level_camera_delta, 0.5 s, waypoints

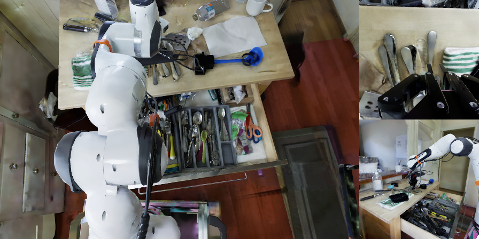R -112 863 524, -1 100 -1, -99 -2 -16, 18. Camera 933, 0 95 31, 100 0 0

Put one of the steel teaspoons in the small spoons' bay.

R494510523501501498499
